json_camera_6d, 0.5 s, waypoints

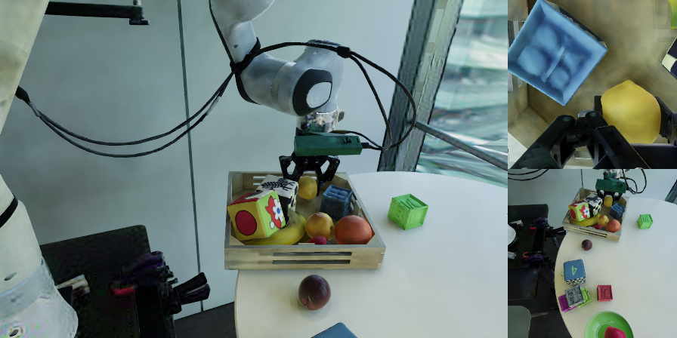R 126 55 847, -3 87 49, -100 2 -9, 50. Camera 490, 3 -87 -49
{"arm": {"position": [0.126, 0.055, 0.847], "rotation": [0.091, 0.486, -0.869, -0.996, 0.020, -0.093], "gripper": 0.050}}

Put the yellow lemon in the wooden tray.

{"arm": {"position": [0.127, 0.059, 0.851], "rotation": [0.092, 0.486, -0.869, -0.995, 0.024, -0.092], "gripper": 0.010}}
